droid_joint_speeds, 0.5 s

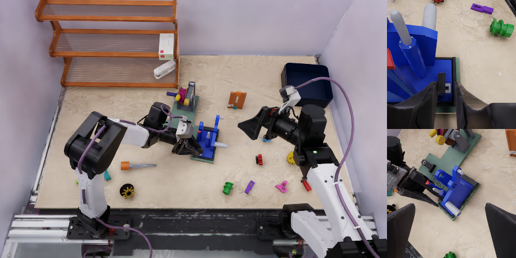R joints 3 52 38 -7 -36 18, 282 -178 222, 71 63 -31, 45 -74 -50, 89. L joints -29 112 50 19 68 39, 265 -15 52, -21 -94 -25, -98 21 4, 23. Camera -154 12 966, 48 -1 -88, 0 -100 1

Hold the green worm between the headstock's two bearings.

[0.00, 0.00, 0.00, 0.00, 0.00, 0.00, 0.00, 0.09, -0.06, -0.01, -0.18, 0.07, 0.13, 0.74]
